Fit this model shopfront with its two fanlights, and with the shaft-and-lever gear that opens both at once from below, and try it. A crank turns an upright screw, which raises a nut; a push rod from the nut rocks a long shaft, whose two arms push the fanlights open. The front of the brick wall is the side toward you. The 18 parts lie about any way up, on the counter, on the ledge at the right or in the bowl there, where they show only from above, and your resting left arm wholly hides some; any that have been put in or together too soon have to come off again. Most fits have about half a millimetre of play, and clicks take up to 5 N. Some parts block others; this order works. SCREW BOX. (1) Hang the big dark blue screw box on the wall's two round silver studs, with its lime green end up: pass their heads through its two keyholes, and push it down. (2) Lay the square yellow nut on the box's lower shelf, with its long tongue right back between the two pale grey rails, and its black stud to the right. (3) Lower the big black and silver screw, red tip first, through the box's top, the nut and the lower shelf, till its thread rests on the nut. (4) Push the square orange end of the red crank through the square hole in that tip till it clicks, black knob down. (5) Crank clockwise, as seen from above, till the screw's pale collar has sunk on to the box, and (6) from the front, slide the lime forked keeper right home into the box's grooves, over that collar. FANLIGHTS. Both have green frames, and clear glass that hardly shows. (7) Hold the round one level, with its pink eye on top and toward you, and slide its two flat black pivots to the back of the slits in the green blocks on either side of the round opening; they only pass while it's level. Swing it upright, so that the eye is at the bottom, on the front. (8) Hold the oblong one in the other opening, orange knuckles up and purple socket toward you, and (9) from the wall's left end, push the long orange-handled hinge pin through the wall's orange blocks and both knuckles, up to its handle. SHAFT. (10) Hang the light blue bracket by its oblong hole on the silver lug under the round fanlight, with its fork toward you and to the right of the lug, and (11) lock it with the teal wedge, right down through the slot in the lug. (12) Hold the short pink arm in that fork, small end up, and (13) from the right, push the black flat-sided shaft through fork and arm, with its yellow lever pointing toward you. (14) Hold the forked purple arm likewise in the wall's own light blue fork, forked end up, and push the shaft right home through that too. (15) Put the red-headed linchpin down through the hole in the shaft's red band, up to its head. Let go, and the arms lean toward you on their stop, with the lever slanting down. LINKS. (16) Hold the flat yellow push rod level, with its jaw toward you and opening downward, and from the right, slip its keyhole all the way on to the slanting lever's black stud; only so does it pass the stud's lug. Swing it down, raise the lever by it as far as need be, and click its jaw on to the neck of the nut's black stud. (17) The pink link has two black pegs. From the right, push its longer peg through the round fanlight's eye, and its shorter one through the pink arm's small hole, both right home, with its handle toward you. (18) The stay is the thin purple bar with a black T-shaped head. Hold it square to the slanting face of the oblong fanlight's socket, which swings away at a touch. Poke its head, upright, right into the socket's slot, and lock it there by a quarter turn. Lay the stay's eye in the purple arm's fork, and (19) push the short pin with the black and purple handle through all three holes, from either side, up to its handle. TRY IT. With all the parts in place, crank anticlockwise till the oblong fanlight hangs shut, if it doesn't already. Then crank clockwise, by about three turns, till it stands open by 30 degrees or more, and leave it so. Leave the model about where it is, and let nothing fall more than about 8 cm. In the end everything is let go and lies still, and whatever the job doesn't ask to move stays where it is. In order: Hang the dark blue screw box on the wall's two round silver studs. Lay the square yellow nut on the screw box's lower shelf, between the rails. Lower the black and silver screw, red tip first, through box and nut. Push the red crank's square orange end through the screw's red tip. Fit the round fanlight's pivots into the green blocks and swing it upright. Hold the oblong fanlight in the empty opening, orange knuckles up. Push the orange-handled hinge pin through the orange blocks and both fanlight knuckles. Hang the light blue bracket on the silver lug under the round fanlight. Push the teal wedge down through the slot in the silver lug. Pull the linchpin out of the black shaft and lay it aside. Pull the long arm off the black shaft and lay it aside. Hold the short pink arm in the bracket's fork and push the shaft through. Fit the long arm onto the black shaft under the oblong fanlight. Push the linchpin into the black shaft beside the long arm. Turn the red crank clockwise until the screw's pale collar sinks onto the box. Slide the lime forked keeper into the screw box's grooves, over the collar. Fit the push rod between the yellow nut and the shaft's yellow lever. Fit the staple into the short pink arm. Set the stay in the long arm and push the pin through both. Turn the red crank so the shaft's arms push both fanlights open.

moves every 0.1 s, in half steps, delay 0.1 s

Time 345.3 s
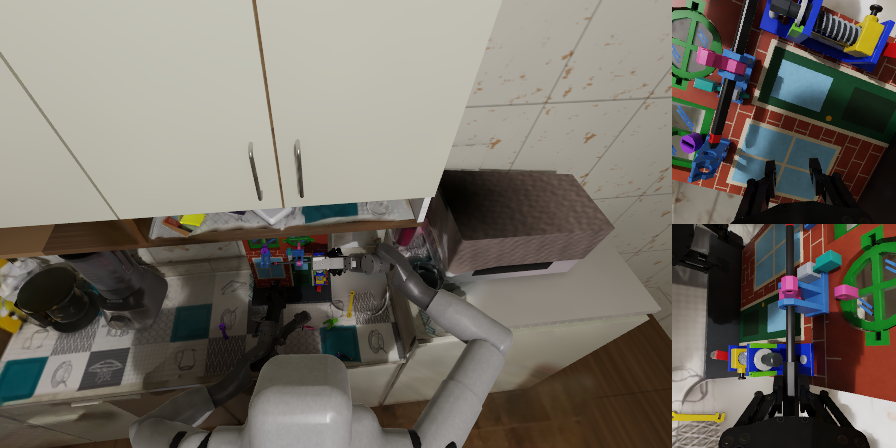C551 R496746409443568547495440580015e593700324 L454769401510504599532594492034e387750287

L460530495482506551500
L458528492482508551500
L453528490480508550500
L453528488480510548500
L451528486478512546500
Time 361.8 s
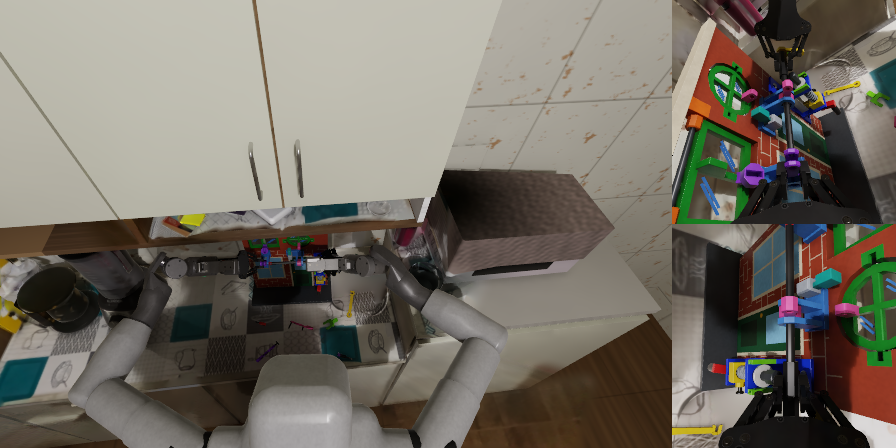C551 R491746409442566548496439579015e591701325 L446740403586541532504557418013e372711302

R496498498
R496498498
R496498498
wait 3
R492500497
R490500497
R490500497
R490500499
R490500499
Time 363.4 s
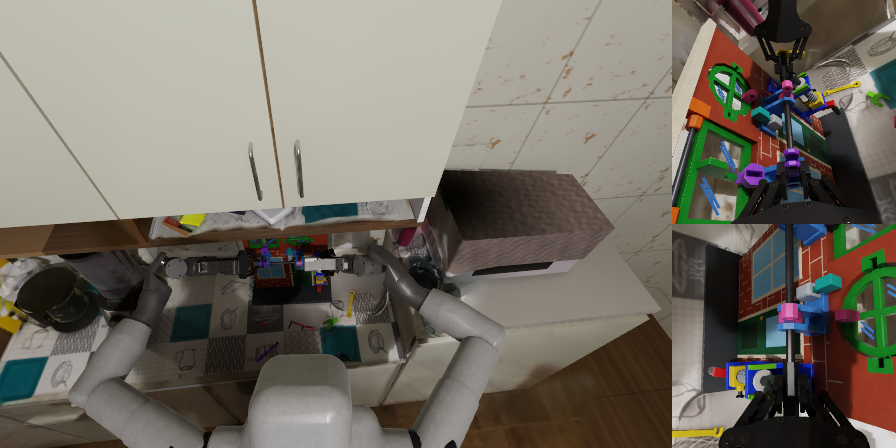C551 R490746409443566548496439579015e590701326 L446740403586541532504557418013e372711303

R486498497
R486498497
R486498497
R486498497
R486498497
R486498497
R486498497
R486498497
R486498497
R486498497
R486498497
R486498497
R486498497
R486498497
R486498497
R486498497 L500498502492500499500
R486498497 L499496506484500499500
R486498497 L500498504500500500500
R486498497 L500500500520498502508
R486498497 L500502496520498500500
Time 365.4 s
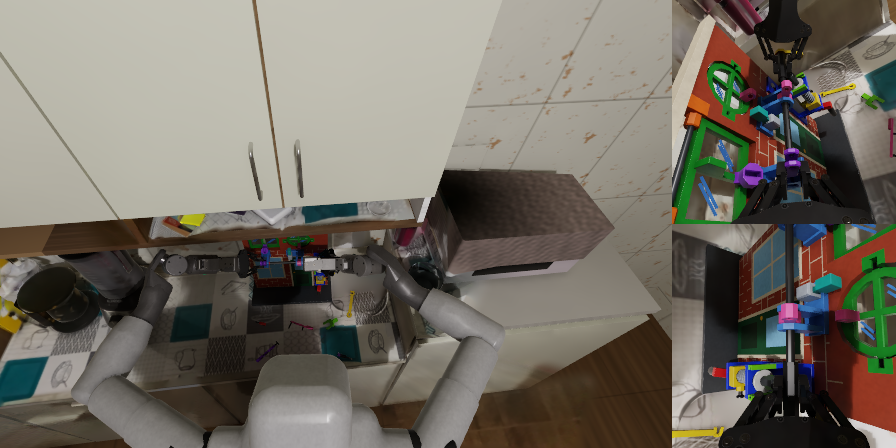C551 R490746409443566548497439579015e590701326 L446740403585541531504555417013e373711304

R486498497 L501502492514500499500
R496500500 L500500496496502500500
L500494498480502498500
L502490504484500499500
L502490504492500499500
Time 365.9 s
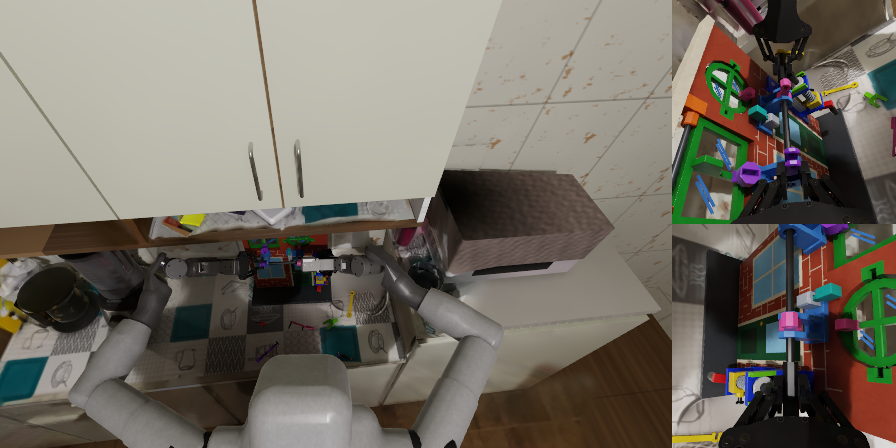C551 R488746409442566548496439579015e589701327 L446741403585542531505553415013e372712302

L502492500510502501500
L502494498524502502500
L500496498516500499500
L500496500
L502496504488500499500
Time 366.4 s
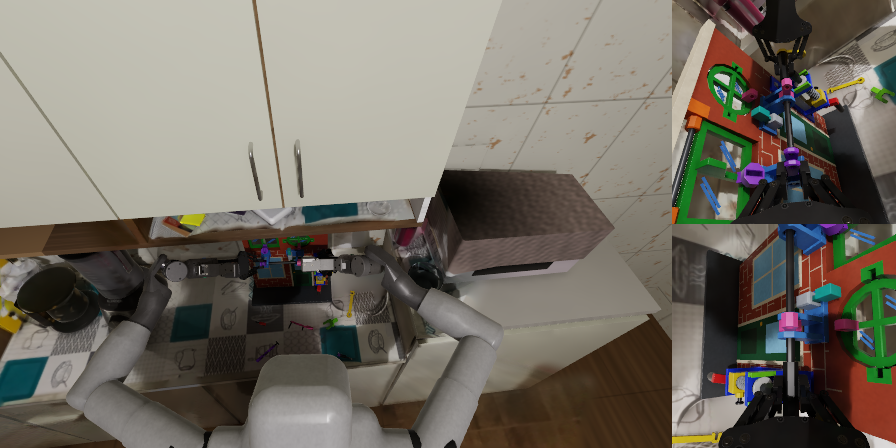C551 R488746409442566548496439579015e589701327 L446740403585540534504560420013e371712301

L501496506476500498500
L502496502490502499500
L500498500506500499500
L501498494518500500500
L501500490524500502500
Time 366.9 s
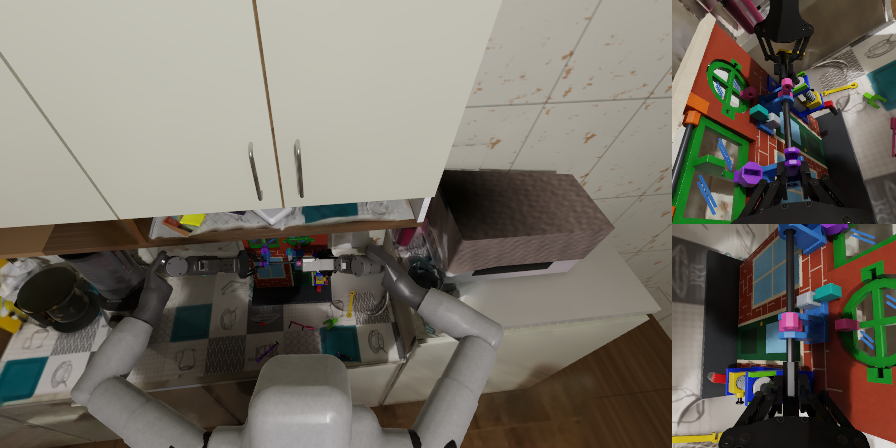C551 R488746409442566548496439579015e589701327 L446741403585541532504555417013e372712303

L501496492508502501500
L502490494490502499500
L502486504484500499500
L501484508482502498500
L501488506498502498500
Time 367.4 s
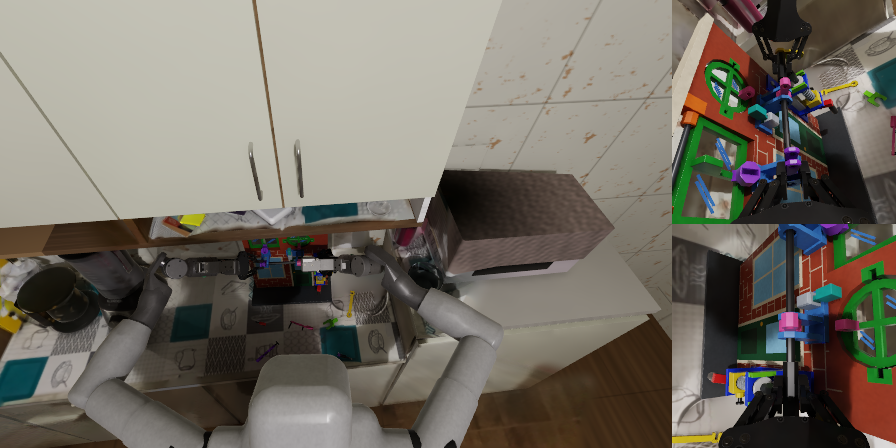C551 R488746409442566548496439579015e589701327 L446741403585542531504553415013e372712302

L501492506516500499500
L502498502520500500500
L500500500518500500500
L500498496502500498500
L500494496488500499500
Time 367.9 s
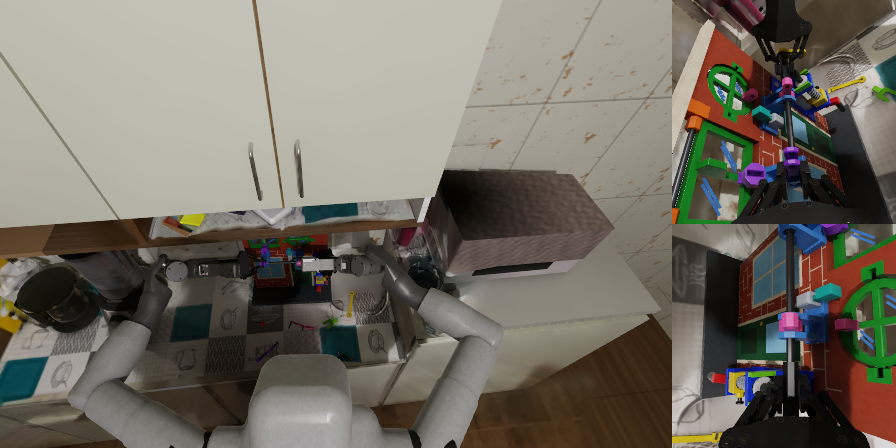C551 R488746409442566548496439579015e589701327 L446741403585539534505560420013e372712302

L500492498492502499500
L502492500
L502492500
L502492500
L502492500
L502492500
L502494500
L502494500
L502496500
L502496500
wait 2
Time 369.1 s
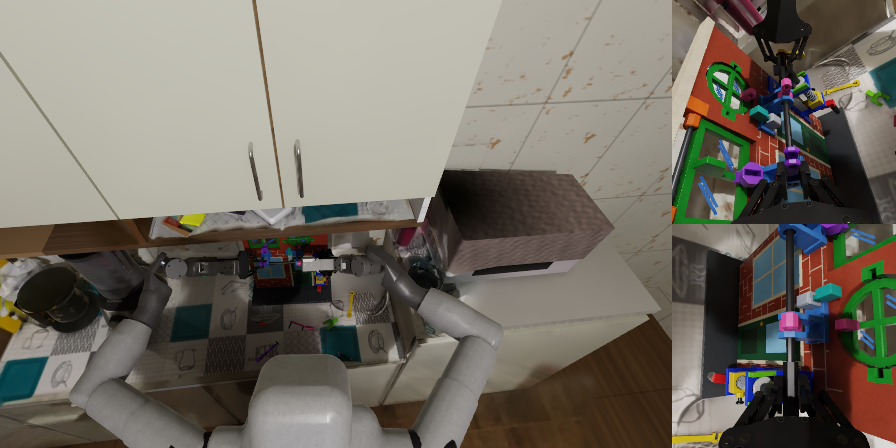C551 R488746409442566548496439579015e589701327 L446740403586541532504557418013e372712302

L500498500500500500514
L498498500500500500510
L496502498500498502505
L496506498
L492504497
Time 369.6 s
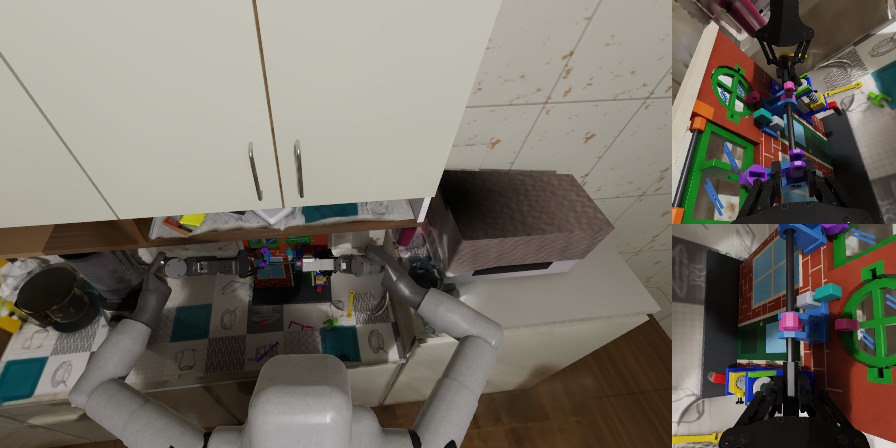C551 R488746409442566548496439579015e589701327 L446739403586540533504557418023e372712302

L486502495
L479498492
L475494490
L473492490
L471492491
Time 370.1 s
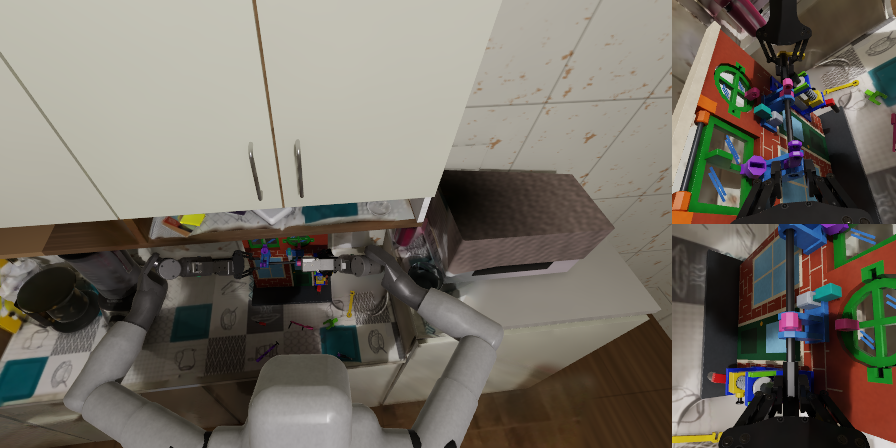C551 R488746409442566548496439579015e589701327 L442737401585540533504557418023e370711300

L482498494
L490502499
L496504500
L496506500
L496506500
L496506500
L496504500
L498504500
L498504500
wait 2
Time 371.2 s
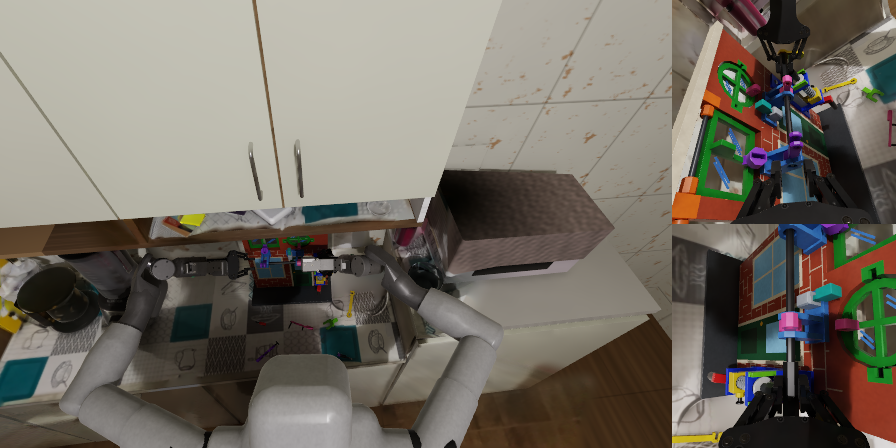C551 R488746409442566548496439579015e589701327 L439736400585541533504557418023e370710298

R494500498
R488500497
R486500497
R490500497
R490500497
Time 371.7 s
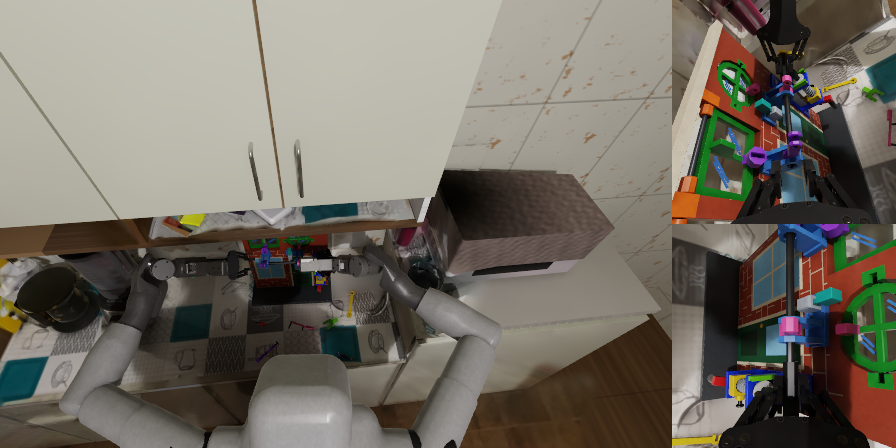C551 R487746409442566548496439579015e588701327 L439736400585541533504557418023e370710298

R490500497
R490500497
R490500499
R492500499
R496500498
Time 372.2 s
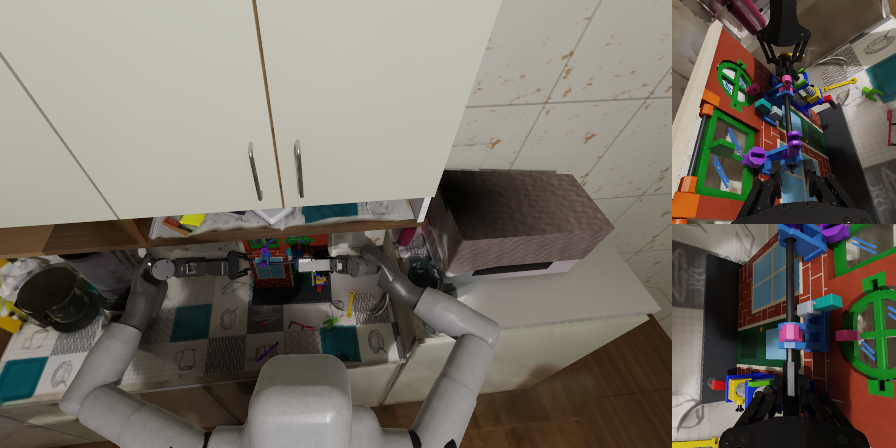C551 R485746409442566548496439579015e588701328 L439736400585541533504557418023e370710298

hold
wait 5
R492500497
R484500497
R480498496
R482498498
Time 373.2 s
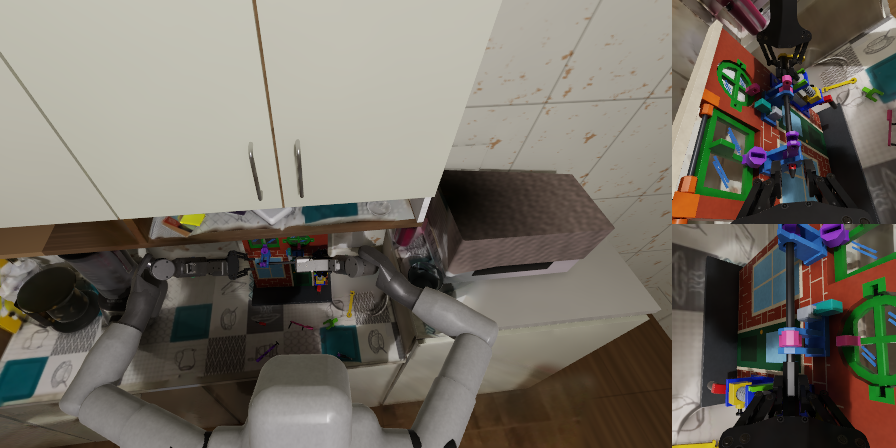C551 R483746408442566548496439579015e587701328 L439736400585541533504557418023e370710298

R486498497
R490498495
R494498496
R494498498
R494498498
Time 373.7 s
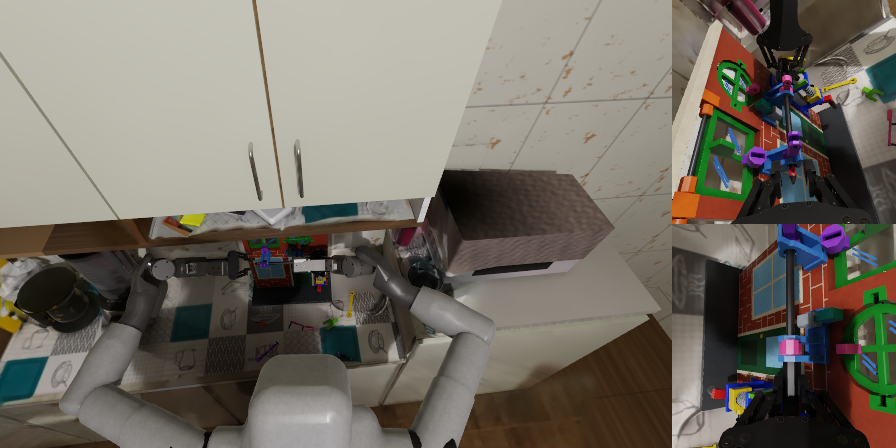C551 R482746408442566548496439579015e586701329 L439736400585541533504557418023e370710298

R494498498
R494498498
R494498498
R494498498
R494498498
R494498498
R494498498
R494498498
R494498498
R494498498
R494498498
R494498498
R496498500512498501490
R498500502524498502490
R498500500518498502490
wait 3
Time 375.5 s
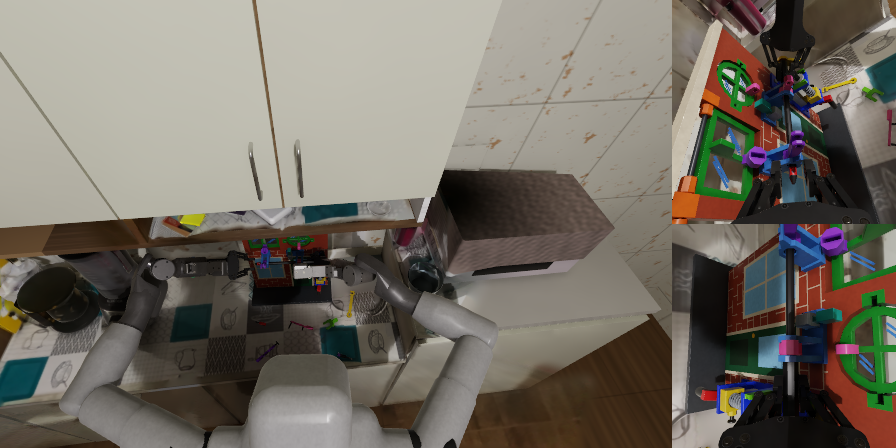C551 R482746409442560554496431572015e588703328 L439736400585541533504557418023e370710298

R498498500500500500514
R500498498500500500510
R500498498500500500507
R508498505
R512494503
R514490499
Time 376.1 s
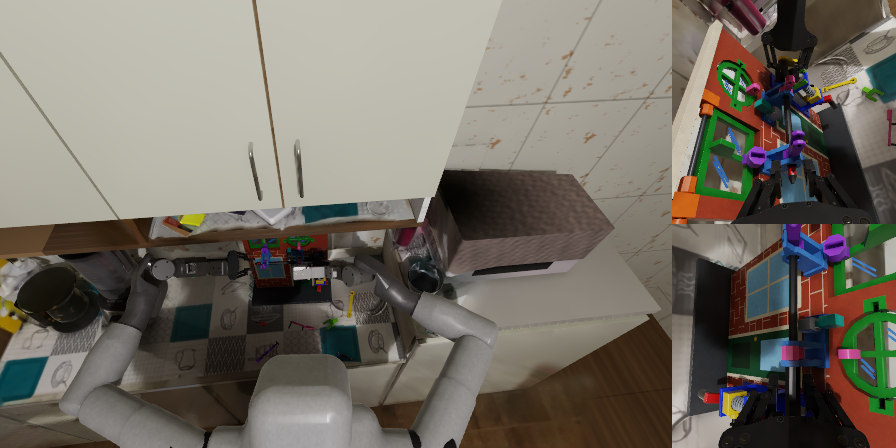C551 R482745408441560554496431572024e588702327 L439736400585541533504557418023e370710298

R515486491
R517484485
R519482486
R519482486
R513488491
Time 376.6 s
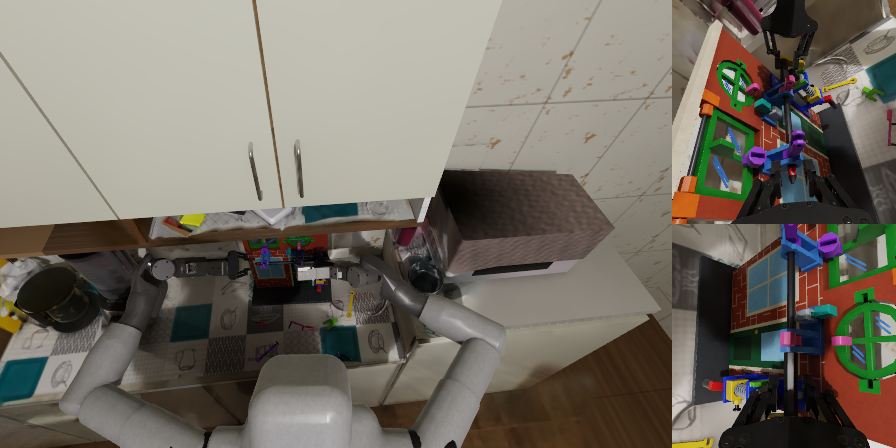C551 R485742405441560554496431572024e591701325 L439736400585541533504557418023e370710298

R504496498
hold
hold
R507498485504492494500 L495516484501494506511
R513494469507484491500 L491534465503486514511
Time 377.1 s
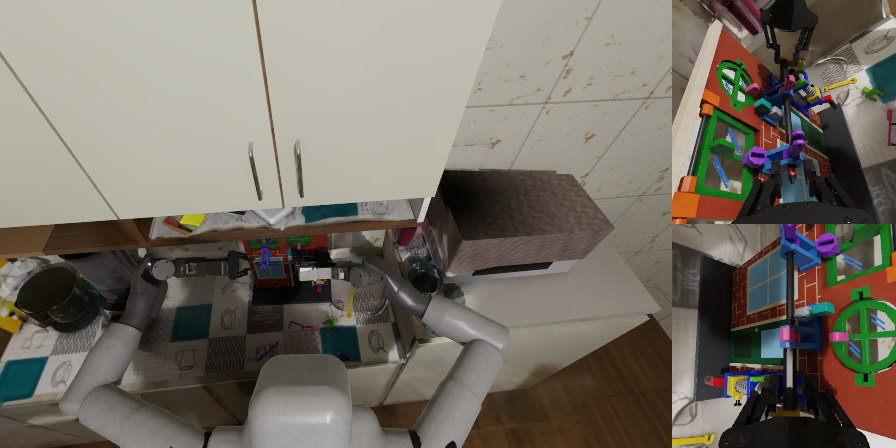C551 R486741403441560554493430571024e594699323 L438738400584542535505558418027e369710296

R524494448511474483500 L501558446502480528507
R534492433516464475500 L511576439499478540500
R540492425518460473500 L527580446494482546500
R542492427518460473500 L534580459490486547500
R540496435516466477500 L541574471488492547500
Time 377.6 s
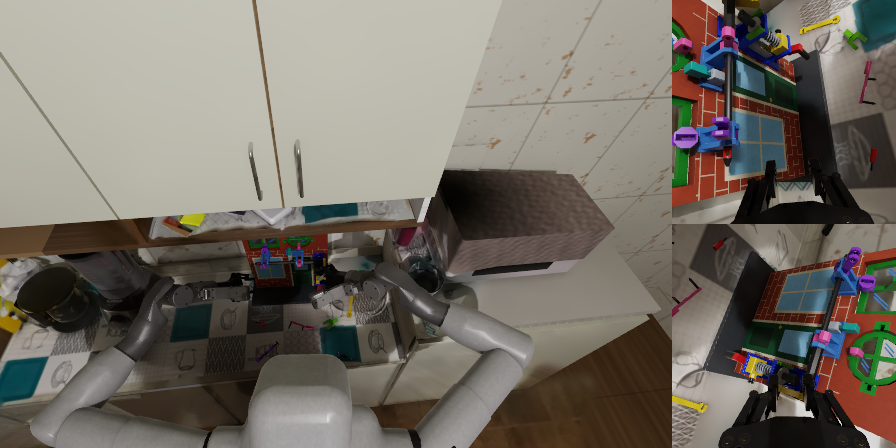C551 R494739385438566542457427553024e602694315 L438757389553570548501556417033e366707289

R535496447514472481500 L542574475484494549500
R525500462509480487500 L540572479480496548500
R518500473507486493500 L538572481478500546500
R511502487502492496500 L527574484476500546500
R506502497 L517576485474500546500
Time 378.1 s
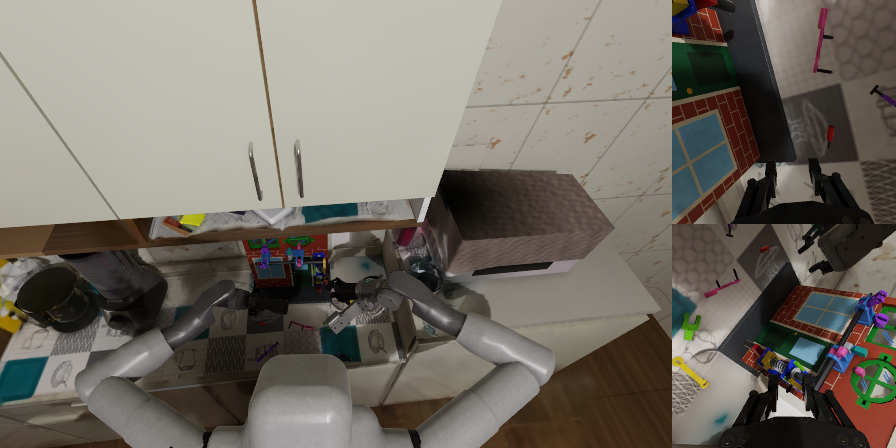C551 R499738376438569537442428538024e607692308 L444776384516592536485538409033e375711306

L507574487472504544500
R504502502 L497572488470504544500
R502502502 L489562491471504538500e584468573
R502502502 L487552493475506532500e579464561
L481538506490504521500
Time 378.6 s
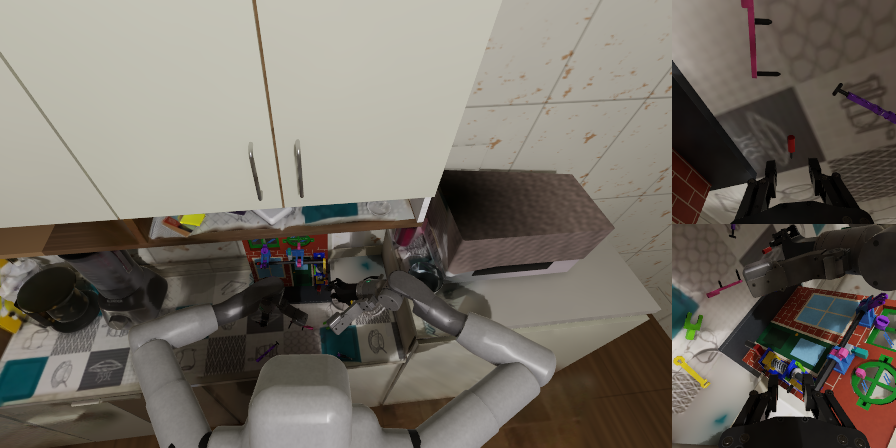C551 R500739376438570537442428538024e608692307 L443796380478597508474502404033e394709328

L488536505495500508500
L494522501
L502508498e504490504
L506500501e504486504
L501496506
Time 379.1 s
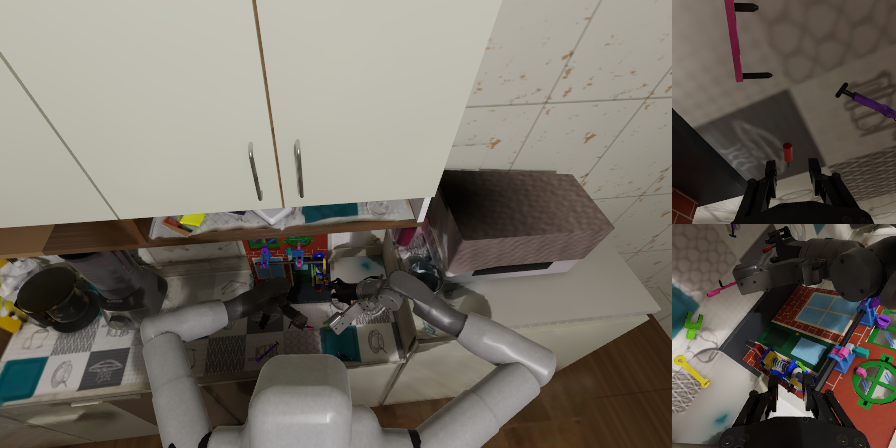C551 R500739376438570537442428538024e608692307 L441801380475597506474499404033e399708331

hold
hold
hold
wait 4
L494510499500500498500
L488518501502500494500
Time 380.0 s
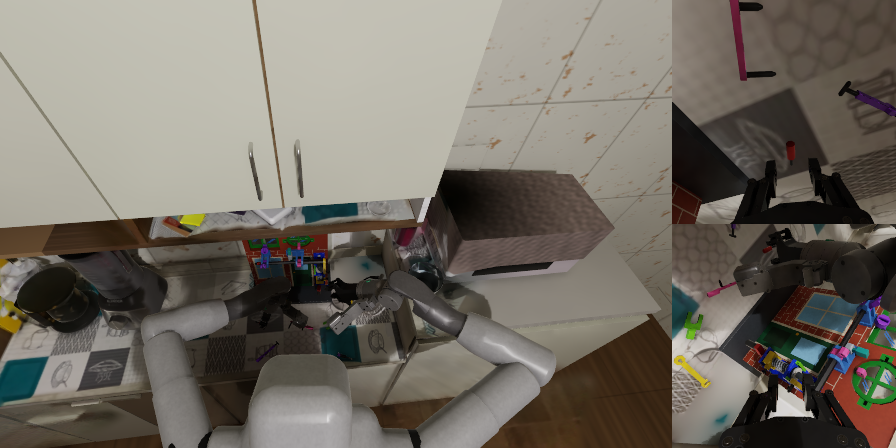C551 R500739376438570537442428538024e608692307 L441801380475597506473499404033e400707332

L486524499
L492522495e506486504
L496522498e513480509
L487518507
L492518501500500502485
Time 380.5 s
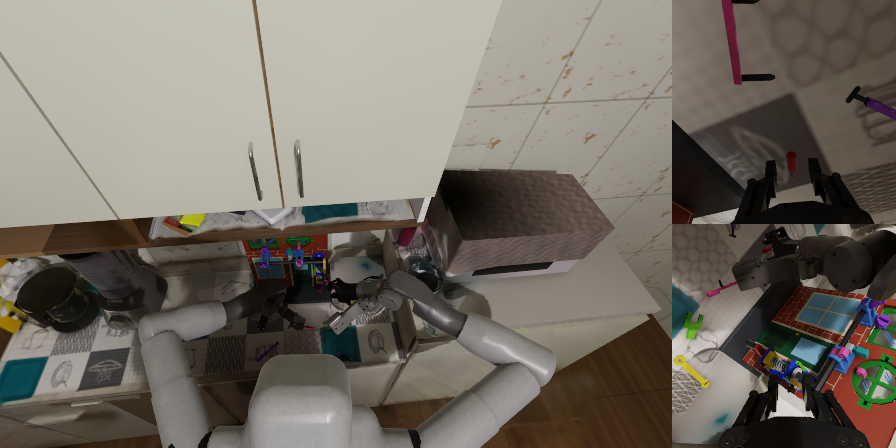C551 R500739376438570537442428538024e608692307 L439806381478597508473501404033e399706331

L494518498498500502485
L498512498498500500472
L498508500500500500480e507486507
L498504498500500500492e507484507
L498504500500502502492
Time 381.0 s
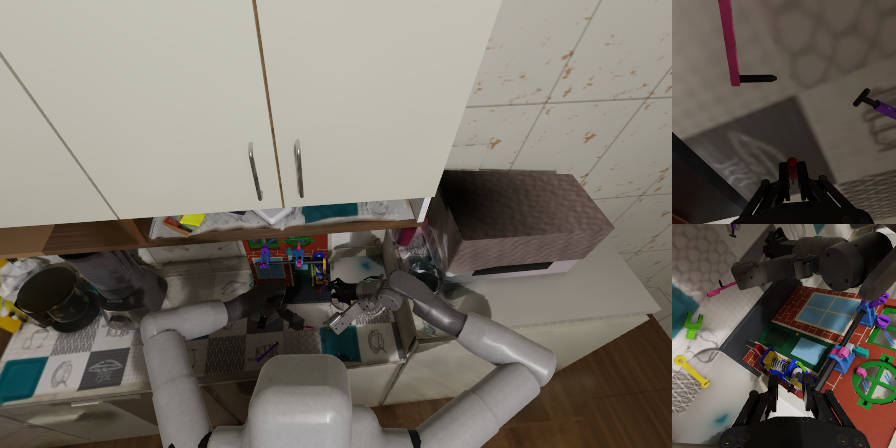C551 R500739376438570537442428538024e608692307 L439808381478597507474501403009e400706332

L498504498500500502492
L498504498
L498504498
L498504496
L498504496
L498504498
L498504498
L498504498
L498504496
L498504496
L498504498
L498504498
L498504498
R490500499496508496500 L498488498
R480498498493514493500 L498472498
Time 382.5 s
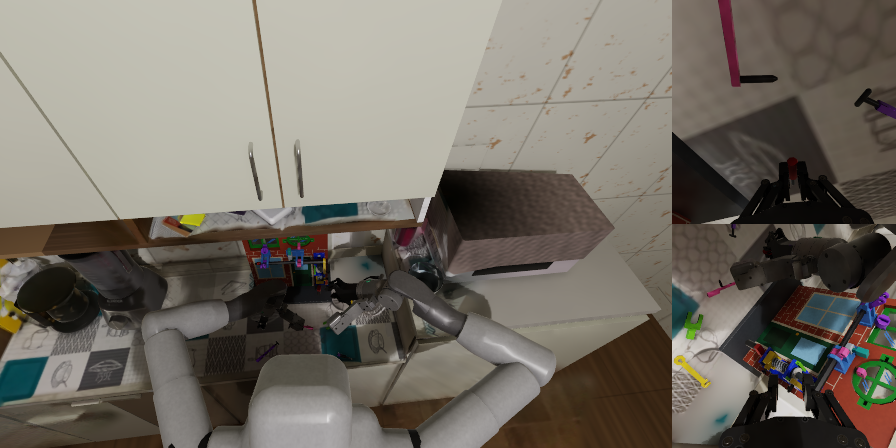C551 R500739377441571538442430541024e605690310 L438808381477597507474500404009e399704332

R459492490487520491500 L500458498502502494492
R451490490483528487500 L502454500503502488492
R447486491487526487500 L506456501508506473492e441470461
R454486494489524489500 L512458503513508461492e421480441
R466490495493518493500 L504452502514510455492
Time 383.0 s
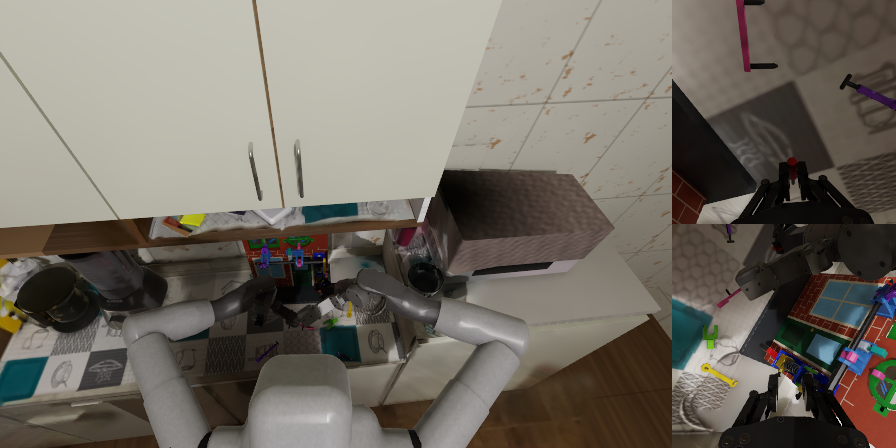C551 R491738375457581539447442562024e595686320 L440799381491599512471509405009e392699326

R474492498496512496500 L508444505516512451492
R488496499498506498500 L503434510516510451492
R494496499 L505430512516510451492
L500422518518510451492
L496418518516510451492
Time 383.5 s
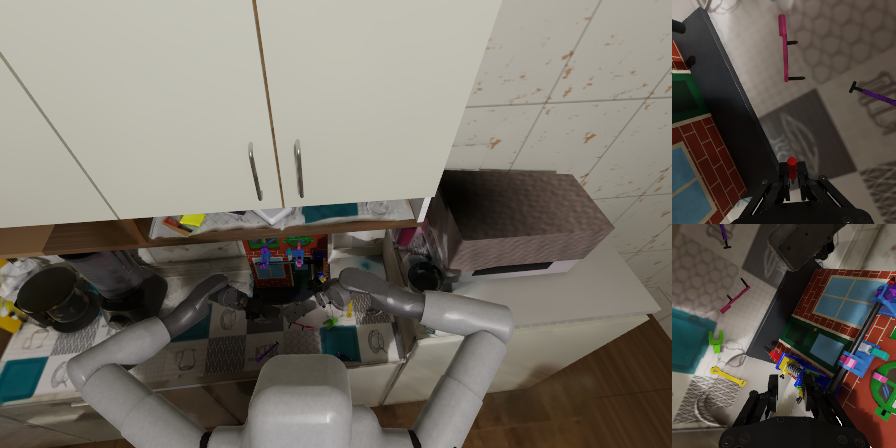C551 R487737375462584540450445567024e588682325 L443781384541588524470538413009e373699305

L492406523516508451492
L490398525516508453492
L488390527516510453492
L488384529516510453492
L486388529516510453492
